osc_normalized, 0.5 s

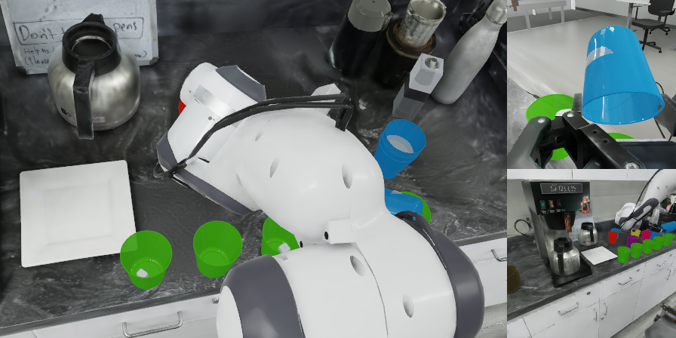R 496 -221 151, -67 -71 -20, -73 69 0, 74. Camera 178 164 854, 49 -26 -83, -24 -96 15

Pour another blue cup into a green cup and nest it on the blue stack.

[0.005, -0.001, 0.107, 0.422, -0.390, -0.005, 0.22]
